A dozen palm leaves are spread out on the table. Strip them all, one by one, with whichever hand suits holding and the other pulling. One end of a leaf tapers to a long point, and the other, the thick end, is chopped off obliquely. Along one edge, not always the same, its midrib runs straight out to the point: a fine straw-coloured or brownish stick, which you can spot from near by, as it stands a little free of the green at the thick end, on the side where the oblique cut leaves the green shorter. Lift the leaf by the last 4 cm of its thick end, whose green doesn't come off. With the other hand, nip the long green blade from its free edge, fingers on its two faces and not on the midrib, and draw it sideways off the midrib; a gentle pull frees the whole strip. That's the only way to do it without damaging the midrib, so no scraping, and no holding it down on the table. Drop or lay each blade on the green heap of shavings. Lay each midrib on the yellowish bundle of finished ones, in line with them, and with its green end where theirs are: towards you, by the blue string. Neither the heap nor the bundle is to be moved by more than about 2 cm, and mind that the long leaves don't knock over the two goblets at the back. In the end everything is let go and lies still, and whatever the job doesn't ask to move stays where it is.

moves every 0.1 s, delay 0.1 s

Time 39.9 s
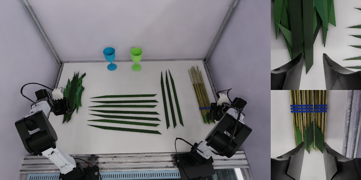C556 R619735362498580560600502501035 L399737370521585548596473506036

R434491488508508503500 L545426455492472516500
R432506489508509504500 L553441442489469516500
R435511494510510503500 L555457434485467516500
R442514499511508502500 L552468436484469515500
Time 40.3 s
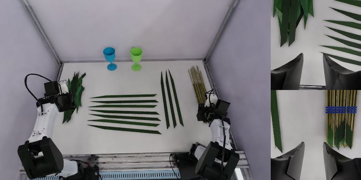C556 R597731359498574568600501501035 L415711362498586551597489522036

R448515503511508502500 L547471441486472515500
R461516505509506502500 L534470457491477513500
R470516506507505501500 L526470469496482510500
R483514504505504500500 L513478480498487507500
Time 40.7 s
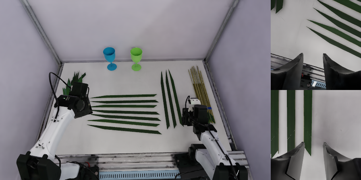C556 R577737357493569572600503507035 L436702349482590540593503535036

R492512503503504499500 L506485488499491506500
R499506503503504499500 L499492493498493505500
R502503503502504499500 L495495496498495505500
R502501503503503499500 L493496497499496504500
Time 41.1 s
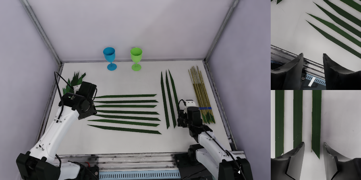C556 R573740357494569572600503506035 L440698346477590538591505542036

R502501503502502499500 L493495497500497504500
R501501502 L494495498500498503500
R502502502 L494495498500498504500
R501502501 L495495498500498503500
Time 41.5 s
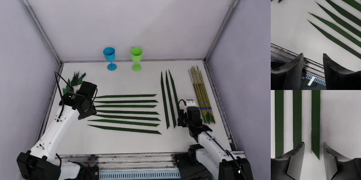C556 R573740358495568573600503505035 L440698345476590537590507543036

R501502500 L496497499
L498499499
hold
hold
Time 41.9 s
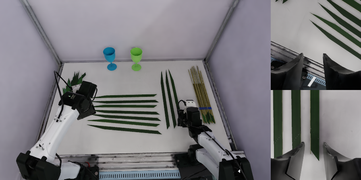C556 R573741358496568573600502504035 L439697345473589537589509545036

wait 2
R500505497498500500500
R499509495495499500500
R499512494494499499500
R499512494494499499500
